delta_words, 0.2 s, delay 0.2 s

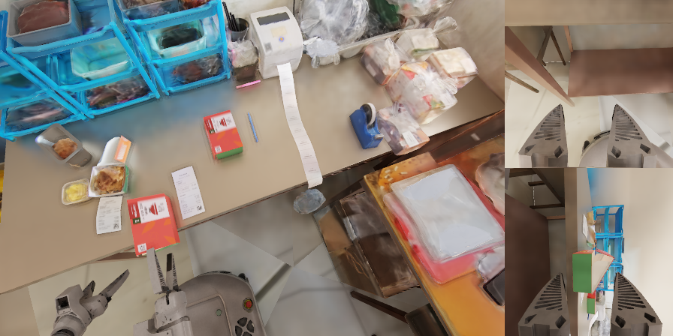R -279 681 -16, -36 13 92, -5 -99 12, 120. L -553 901 -106, -14 85 50, 96 -2 29, 119. Base. Camera 725, 0 93 36, 100 0 0

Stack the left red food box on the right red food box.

R left 8 down 12 away 18 tipaway 0 close 39 L right 0 B500500500
